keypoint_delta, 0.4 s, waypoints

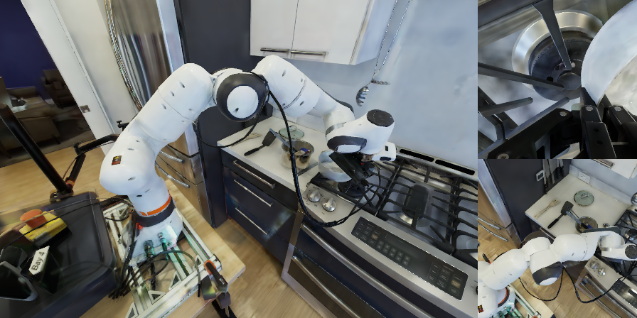R 490 525 608, 27 91 33, -39 -21 90, 7. Camera 634, -1 58 81, 100 2 0

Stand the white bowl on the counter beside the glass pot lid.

R490417552501500501509503490
